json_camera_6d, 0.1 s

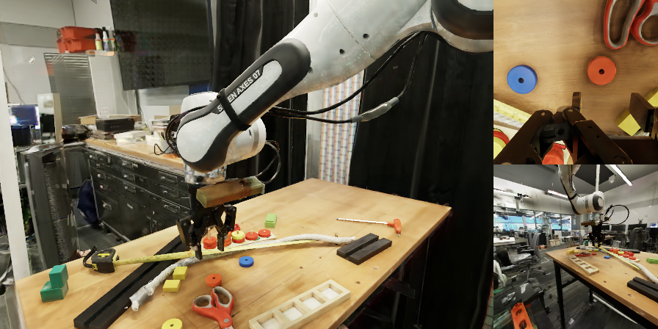R -83 196 665, 4 98 22, -79 16 -59, 50. Camera 407, -3 -97 -22
{"arm": {"position": [-0.083, 0.196, 0.665], "rotation": [0.609, 0.150, -0.779, -0.792, 0.164, -0.588], "gripper": 0.050}}

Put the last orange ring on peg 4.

{"arm": {"position": [-0.075, 0.206, 0.654], "rotation": [0.559, 0.170, -0.811, -0.829, 0.150, -0.539], "gripper": 0.050}}
